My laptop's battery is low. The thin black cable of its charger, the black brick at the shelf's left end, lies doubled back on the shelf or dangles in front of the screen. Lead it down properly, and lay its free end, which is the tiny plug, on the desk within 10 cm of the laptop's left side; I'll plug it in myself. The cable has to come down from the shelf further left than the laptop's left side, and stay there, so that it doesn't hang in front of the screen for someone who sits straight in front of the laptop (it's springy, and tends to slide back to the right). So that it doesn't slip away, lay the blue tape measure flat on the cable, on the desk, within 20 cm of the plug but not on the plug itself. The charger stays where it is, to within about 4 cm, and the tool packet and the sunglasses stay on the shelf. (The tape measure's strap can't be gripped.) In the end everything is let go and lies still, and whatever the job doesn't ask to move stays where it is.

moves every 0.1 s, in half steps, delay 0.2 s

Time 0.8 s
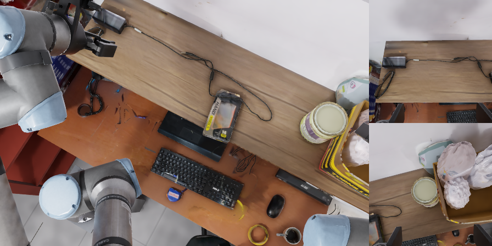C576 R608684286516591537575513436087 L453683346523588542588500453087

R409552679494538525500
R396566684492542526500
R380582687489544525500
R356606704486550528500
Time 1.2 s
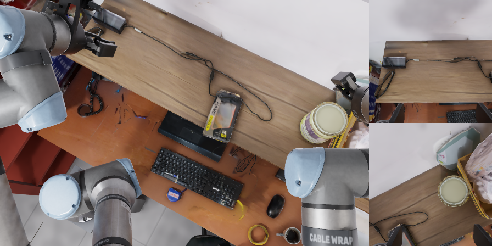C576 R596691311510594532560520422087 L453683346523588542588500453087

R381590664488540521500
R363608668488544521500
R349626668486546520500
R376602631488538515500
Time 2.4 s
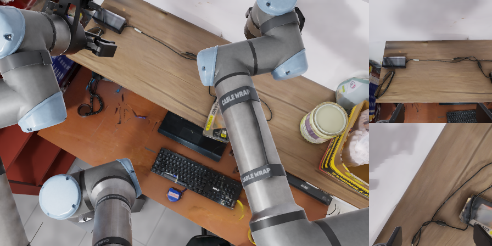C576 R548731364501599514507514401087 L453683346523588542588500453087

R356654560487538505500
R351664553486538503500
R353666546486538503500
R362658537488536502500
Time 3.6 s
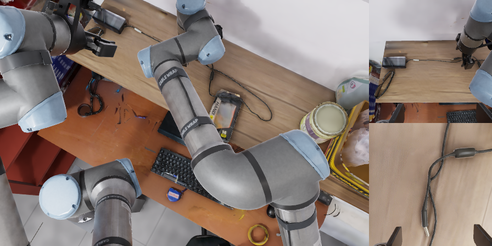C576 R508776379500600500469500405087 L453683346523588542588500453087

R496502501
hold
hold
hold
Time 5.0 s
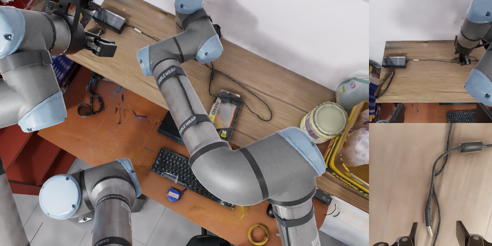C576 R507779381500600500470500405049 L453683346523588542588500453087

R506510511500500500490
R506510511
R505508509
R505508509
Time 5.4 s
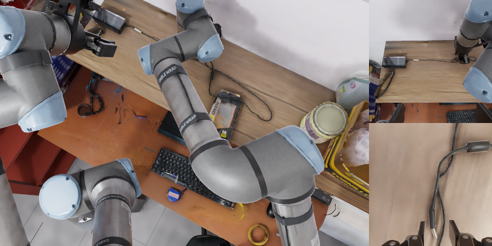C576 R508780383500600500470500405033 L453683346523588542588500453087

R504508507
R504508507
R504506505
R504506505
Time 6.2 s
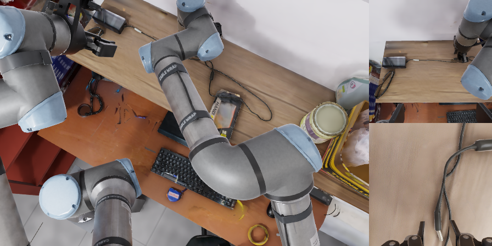C576 R508782384500600500470500405034 L453683346523588542588500453087

R506506504
R506506504
R504506505
R503504503
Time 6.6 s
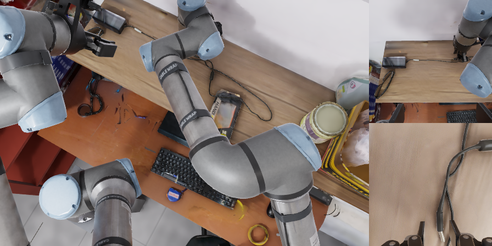C576 R508782385500600500471500404034 L453683346523588542588500453087

R503502501
hold
hold
hold
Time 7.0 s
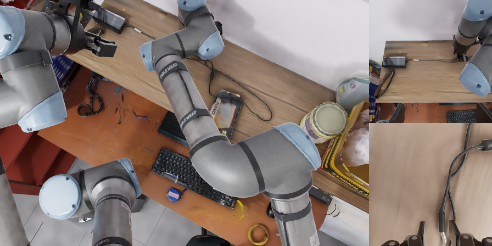C576 R509783386500600500471499404034 L453683346523588542588500453087

R504512499
R504524499501500497500
R504532499
R504530499
R502522499499500498466
R499514498500500500466
R499508498500500500466
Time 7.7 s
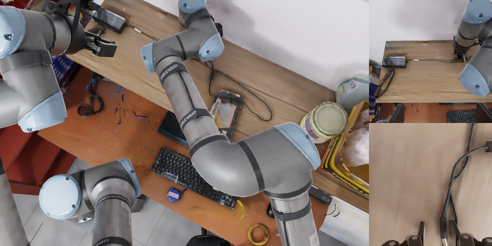C576 R509786386500600500471500404034 L453683346523588542588500453087

R499506498
R499504498500500500473
R499502498500500500488
hold
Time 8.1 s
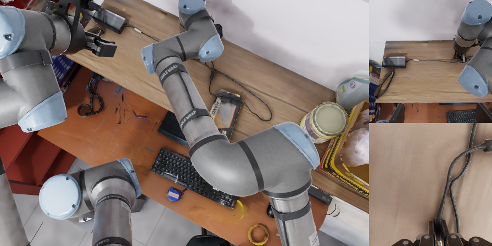C576 R509787386501600500471500404007 L453683346523588542588500453087

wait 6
R500490494
R501480489
R501468485
R500458481
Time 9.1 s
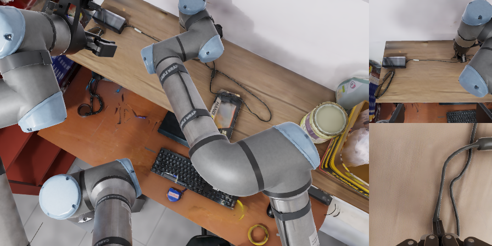C576 R509787385501600500470500404003 L453683346523588542588500453087

R500448481
R500446481
R500446481
R500454483
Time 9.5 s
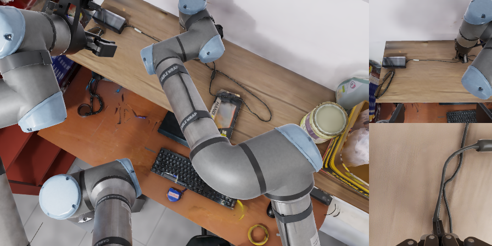C576 R510784383501600500471500404003 L453683346523588542588500453087

R500464487
R499476492
R499484496
R499488498
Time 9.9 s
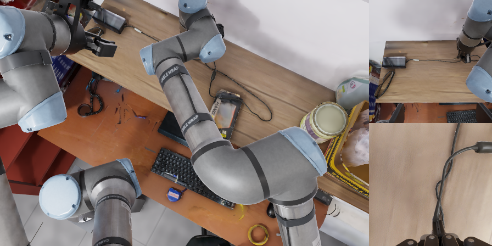C576 R510779381501600500471500404003 L453683346523588542588500453087

R500490500
R500490500
R500492500
R500494500
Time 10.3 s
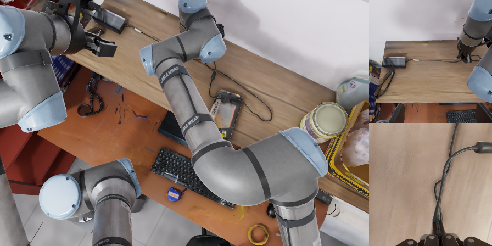C576 R510778381501600500471500404003 L453683346523588542588500453087

R500496500
hold
hold
hold
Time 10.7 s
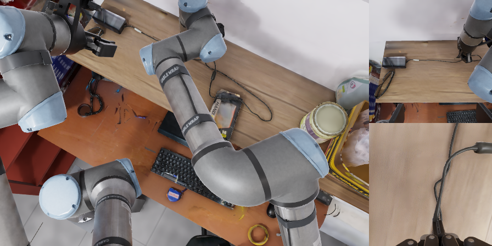C576 R510777381501600500471500404003 L453683346523588542588500453087

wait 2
R500500500
R500494500500494500497
R501486497500490500497
R502474495500482500497
R504458492500476500497
R507446489500468500497
R508434487500462500497
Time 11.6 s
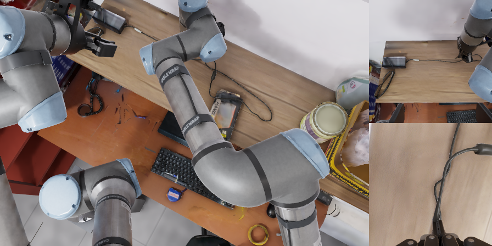C576 R510776381501600500474500403003 L453683346523588542588500453087

R511422483500456500497
R512412481500450500497
R515402476500444500497
R518392473500438500497
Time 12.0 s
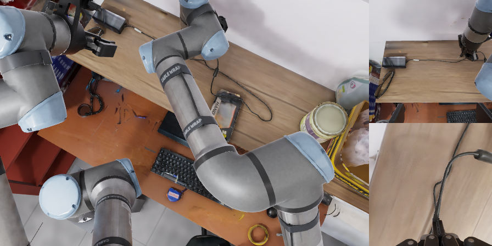C576 R511769379501600500489500401003 L453683346523588542588500453087

R521384468500432500497
R524378464500428500497
R524372460500424500497
R527368455500420500497
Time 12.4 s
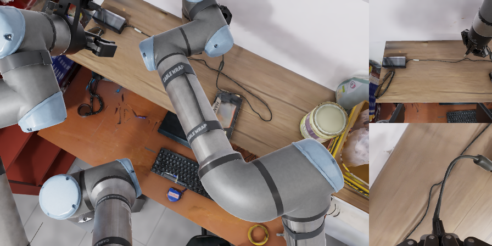C576 R512757375501600499514499401003 L453683346523588542588500453087

R529364450500416500497
R532360445500414500497
R532358440501412502497
R535358435501410502497
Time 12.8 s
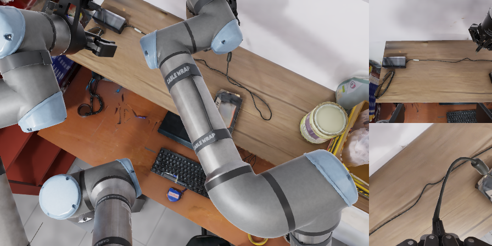C576 R515742370501600499545499411003 L453683346523588542588500453087

R535358431501410502497
R537360424500408500497
R538362421500408500497
R539366417500408500497
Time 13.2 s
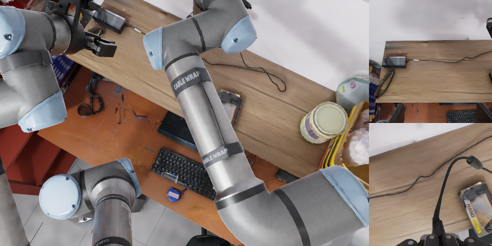C576 R519725363501600500575499433003 L453683346523588542588500453087

R540368414500408500497
R542372412500410500497
R543376411500410500497
R543382409500412500497
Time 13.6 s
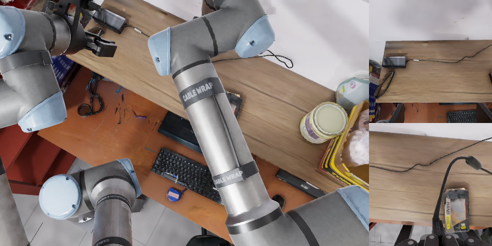C576 R523709353501600500594499466003 L453683346523588542588500453087

R543388409500414500497
R541394410500418500497
R540400412500422500497
R538408415500426500497
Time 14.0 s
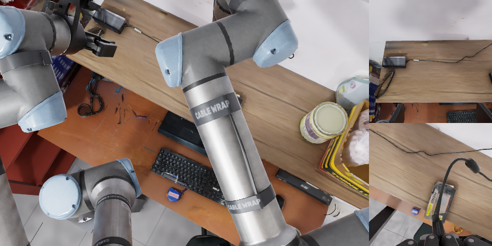C576 R528694342501600500600499503003 L453683346523588542588500453087

R537414417500430500497
R537420422501434502497
R534428427501438502497
R532436432501444502497
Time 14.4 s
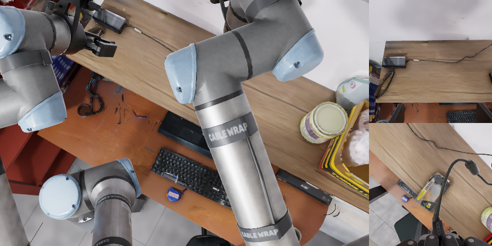C576 R533683332501600500594500534003 L453683346523588542588500453087

R527444438500450500497
R524452445500458500497
R520460455500466500497
R515468465500472500497
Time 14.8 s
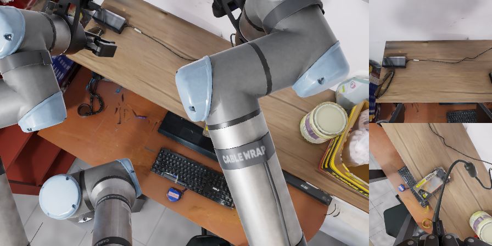C576 R536675323500600500583500555003 L453683346523588542588500453087

R512478475500480500497
R507484485500488500497
R506490492500494500497
R502494495
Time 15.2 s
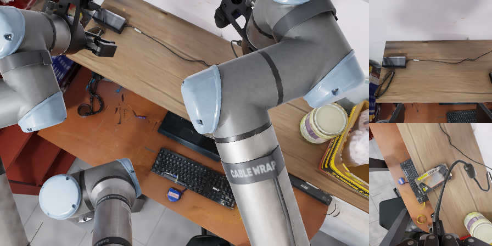C576 R538672319500600500576500565003 L453683346523588542588500453087

R501496497
hold
hold
hold
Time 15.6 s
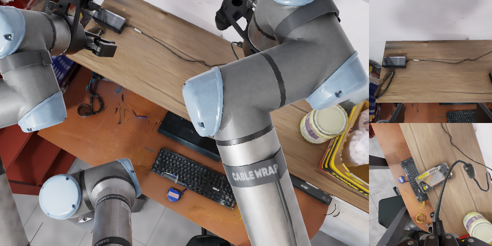C576 R539671318500600500575500567003 L453683346523588542588500453087

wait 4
L501502504497498499500
L501506510497494497500
L503512516494488494500
L504516524491484492500
L507522532488480489500
L509528537483474489500
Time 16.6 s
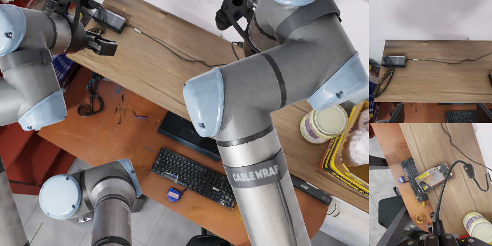C576 R539671318500600500575500567003 L453684347523588542589498455087

L513532544481470488500
L515538550478466486500
L519546555476462485500
L525552559475458483500
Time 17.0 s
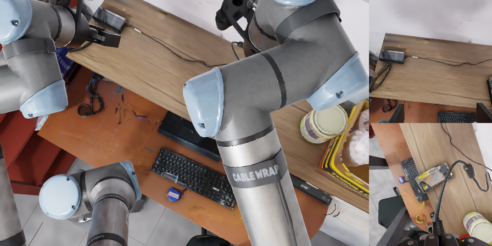C576 R539671318500600500575500567003 L454687351523589539593491464087

L530560562473454484500
L535568564471450484500
L540574567470446485500
L547582569470444485500
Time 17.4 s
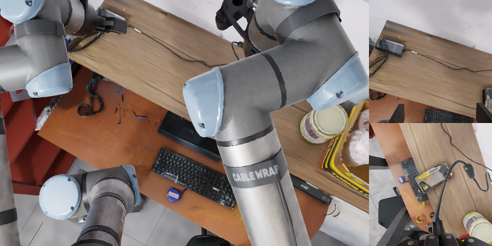C576 R539671318500600500575500567003 L457693358523591533597482482087

L553590568468442488500
L559596566469440490500
L564604565470438491500
L570610561468436492500
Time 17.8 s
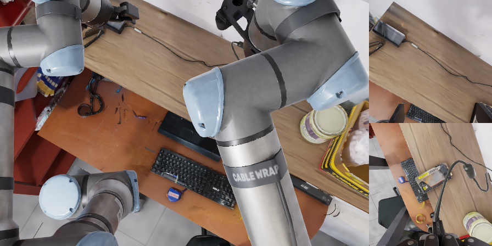C576 R539671318500600500575500567003 L462703366522594526597475507087

L575616557468434494500
L580620553469434496500
L584624547472434499500
L586628542473434501500
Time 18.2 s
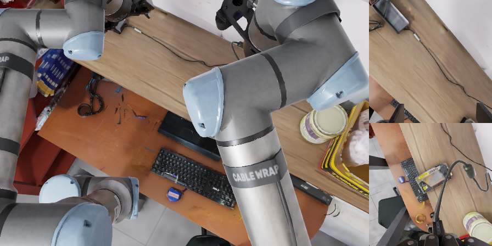C576 R539671318500600500575500567003 L470716373520596519590475535087

L588632535475434502500
L590634528476436504500
L590636522479436505500
L589634514479438507500
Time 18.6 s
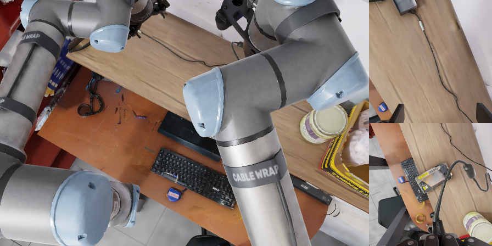C576 R539671318500600500575500567003 L480731378516598512577480561087

L587634508482440508500
L584630503484442508500
L580626498486444509500
L576622493488448508500
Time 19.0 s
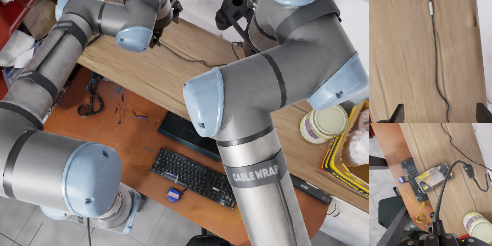C576 R539671318500600500575500567003 L491747380511599507559488580087

L571614490489452510500
L566608488491456510500
L559598486492460509500
L552588484494464508500
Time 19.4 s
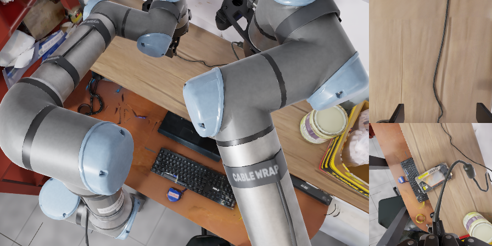C576 R539671318500600500575500567003 L500761380506600503540495592087

L545578484496468508500
L538566487496474506500
L530552490498480505500
L521538493497486503500
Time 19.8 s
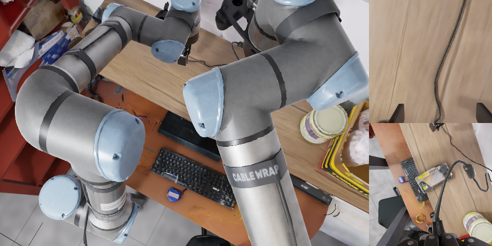C576 R539671318500600500575500567003 L507772378502600501525499597087

L513524495499490503500
L508514497
L504508499
L502504499
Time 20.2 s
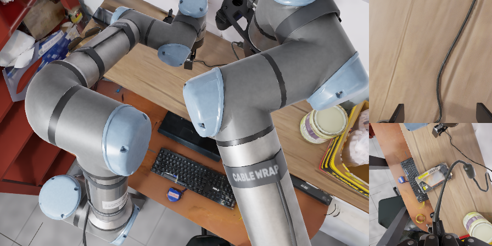C576 R539671318500600500575500567003 L509777377500600500518500598087

hold
hold
hold
hold
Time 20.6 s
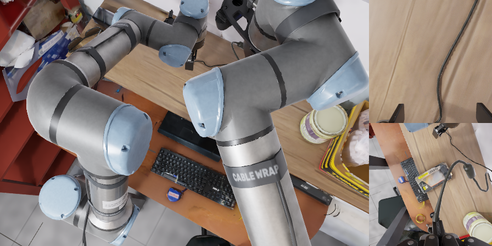C576 R539671318500600500575500567003 L510778376500600500517500599087

hold
L500512500500498500472
L501524502500496500472
L500534500500494500472
L502540499500492500490
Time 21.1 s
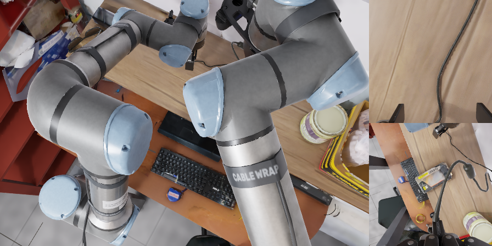C576 R539671318500600500575500567003 L510778377500600500517500599087

L501542497500492500487
L501540497500492500500
L501538497500492500500
L499532498500492500500
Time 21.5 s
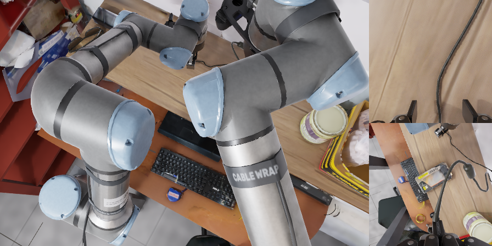C576 R539671318500600500575500567003 L510782377500600500514500599059

L499524498500494500460
L499516498500496500460
L499508498498498501460
L499504498
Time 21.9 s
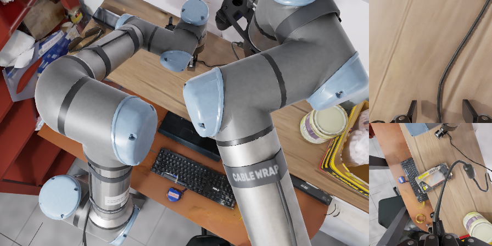C576 R539671318500600500575500567003 L510786377500600500511500599059

L499502498498500501460
L500500500500500500470
L500500500500500500481
L500500500500500500481
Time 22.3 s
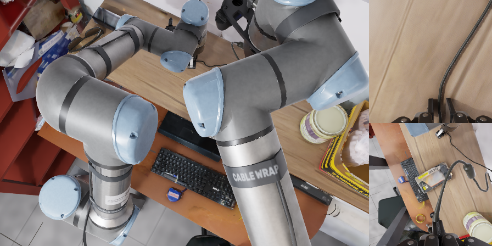C576 R539671318500600500575500567003 L510787376500600500510500599019

L500500500500500500493
hold
hold
hold
